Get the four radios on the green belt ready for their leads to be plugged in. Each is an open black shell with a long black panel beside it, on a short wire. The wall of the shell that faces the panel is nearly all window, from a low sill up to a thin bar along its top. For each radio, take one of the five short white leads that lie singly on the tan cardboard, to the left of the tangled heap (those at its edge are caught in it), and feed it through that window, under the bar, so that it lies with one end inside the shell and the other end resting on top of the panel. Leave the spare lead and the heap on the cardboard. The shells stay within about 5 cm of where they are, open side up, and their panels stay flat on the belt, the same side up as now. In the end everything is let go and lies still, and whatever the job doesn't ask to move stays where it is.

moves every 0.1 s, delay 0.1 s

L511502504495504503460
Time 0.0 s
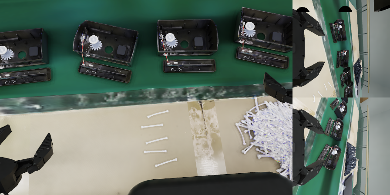C575 R589661315473558577595500532108e591647189 L421666274518559579598497480108e436619145

L522504508490509505460
L530501512489512506460e443504525
L529501512489512507460e439509537
L529502511489513508460
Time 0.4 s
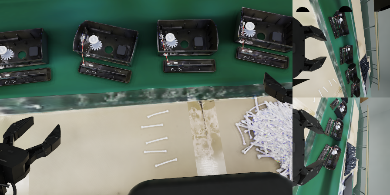C575 R589661315473558577595500532108e591647189 L431669276523573564594499467063e419623156

L528501513489513507460
L529500515490513507471
L528499517491513508485
L531500516491513507495e442473589
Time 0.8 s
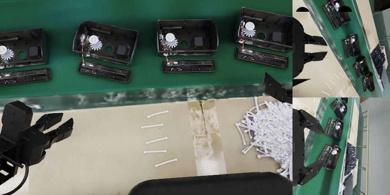C575 R589661315473558577595500532108e591647189 L444670280526584548587501451023e399628183

L528505513488513509500e437443595
L532507511487515511500e441420606
L530511509485515513500e469443610
L526516505485514515500e499474604
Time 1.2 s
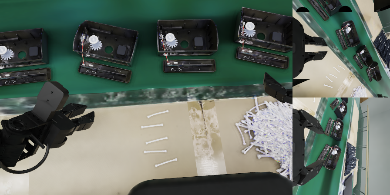C575 R589661315473558577595500532108e591647189 L457671284529589536578501437022e386620208

L528516507486515516500e518490602
L520512507490513514500e518489581
L524511509492515514500e525488578
L529512508493516512500e531489572
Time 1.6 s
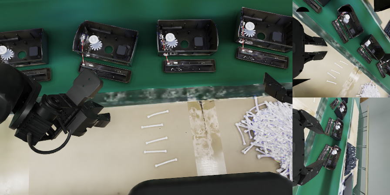C575 R589661315473558577595500532108e591647189 L467675284522596520568500426022e389616234

L522509506496511508500
L521509504497510507500
L527510503496512507500
L525509502497510505500e527487535
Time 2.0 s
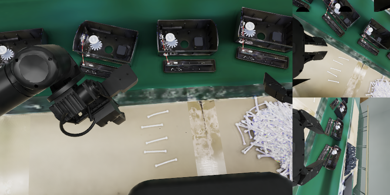C575 R589661315473558577595500532108e591647189 L480680286512599509551501414022e402613258

L522509504498509505500e526483531
L523508504498509506500
L523507502497509505500
L513506503498506504500
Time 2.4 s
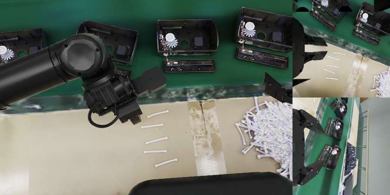C575 R589661315473558577595500532108e591647189 L489683286507600504539501408022e414609270

L511505503499504503500e516486514
L511504502499504502500e515483514
L510502503499504502500
L508503502499503502500
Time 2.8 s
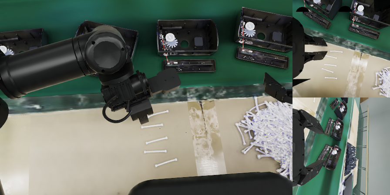C575 R589661315473558577595500532108e591647189 L494685287504600501533500406022e422605275

L506503501499503502500
L505502501e508485508
L505502502500502501500e506480508
L503500503501503502500
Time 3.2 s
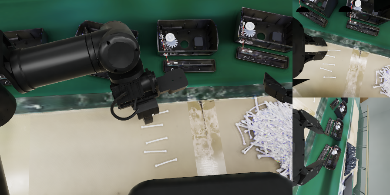C575 R589661315473558577595500532108e591647189 L497686287502600500530499405022e426603278

L504501500
L504501501499501501500
L502501501e504488504
Le501488503
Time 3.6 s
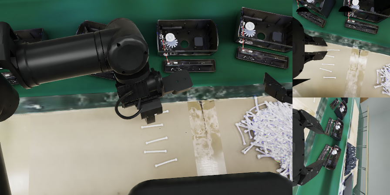C575 R589661315473558577595500532108e591647189 L498686287501600499528499404022e428600279

L498499502
hold
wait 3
L501502499500499500500
L502504498500498500500
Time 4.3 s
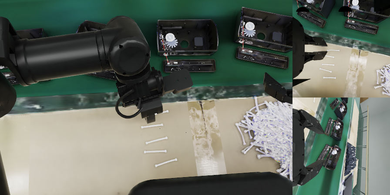C575 R589661315473558577595500532108e591647189 L498686287501600499529499404022e429597280

L502505498501497500500
L501503499e501484503
L501503499500498500500e502481504
L499503502501498501500
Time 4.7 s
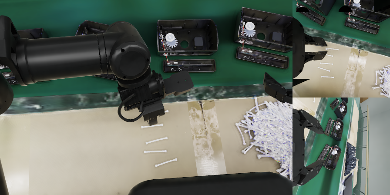C575 R589661315473558577595500532108e591647189 L499688286501600499532499405022e429596280

L500505498500497501500
L501503499
L501503500500498500500
L502504500500497500500e501494501
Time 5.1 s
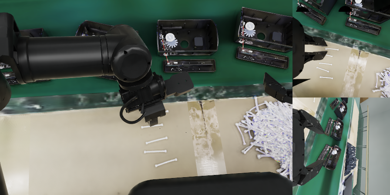C575 R589661315473558577595500532108e591647189 L500689285501600500535500406022e429593281

L501505499500497500500e501495501
L500503500
L500503500
L500504500
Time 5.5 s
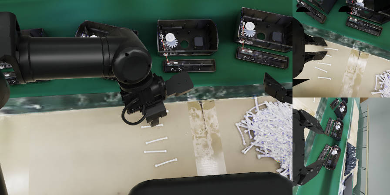C575 R589661315473558577595500532108e591647189 L500691285501600500537499407022e430593281

L500505500
L500506500
L500506500
L500505500
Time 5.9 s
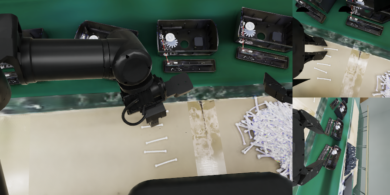C575 R589661315473558577595500532108e591647189 L500692285501600500537500407022e430594281

L500505500
L500505500
L500505500
L501505500
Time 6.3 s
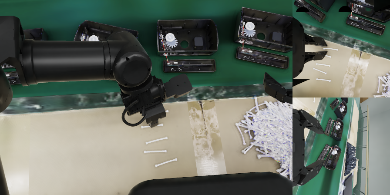C575 R589661315473558577595500532108e591647189 L500694285501600500537500407022e430595281

L501505500
L500500500
L500500500
hold
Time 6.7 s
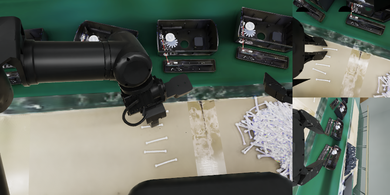C575 R589661315473558577595500532108e591647189 L500694285501600500537499407022e430595281

hold
L500501501500500500478
L500501501500500500478
L499501501500500500485
